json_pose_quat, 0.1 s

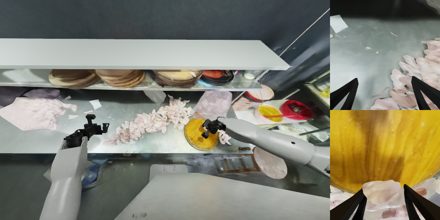R 440 -292 81, 21 -2 -98, 64 76 12, 58. L 420 523 182, 71 1 -71, 1 -100 -1, 89. Base. Head 0 58. Camera 161 62 821, 52 0 -85, 1 -100 1
{"right": {"position": [0.440, -0.292, 0.081], "rotation": [0.100, 0.347, 0.932, 0.028], "gripper": 0.058}, "left": {"position": [0.420, 0.523, 0.182], "rotation": [0.006, -0.923, -0.003, -0.384], "gripper": 0.089}, "base": [0.000, 0.000, 0.000], "head": [0.000, 1.019]}

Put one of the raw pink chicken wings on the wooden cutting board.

{"right": {"position": [0.436, -0.306, 0.069], "rotation": [0.112, 0.343, 0.932, 0.031], "gripper": 0.051}, "left": {"rotation": [0.006, -0.924, -0.003, -0.383]}}
